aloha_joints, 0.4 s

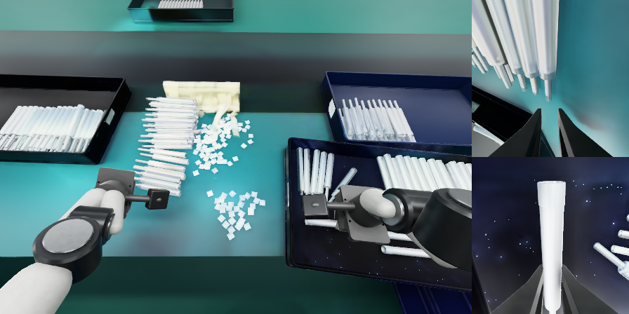R joints -56 19 -73 -80 1 55 -56, 473 -68 50, -1 0 -100, 99 -12 -1, 15. L joints -36 47 -45 -64 -43 12 -32, 573 443 39, 53 31 -79, -85 20 -49, 15. Camera 379 168 488, 52 -2 -85, -2 -100 1
[-0.632, 0.812, -0.790, -1.124, -0.750, 0.211, -0.565, 0.16, -0.985, 0.340, -1.272, -1.392, 0.016, 0.957, -0.973, 0.16]

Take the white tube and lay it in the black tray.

[-0.626, 0.810, -0.785, -1.116, -0.754, 0.199, -0.555, 0.16, -0.982, 0.340, -1.272, -1.383, 0.011, 0.951, -0.969, 0.00]
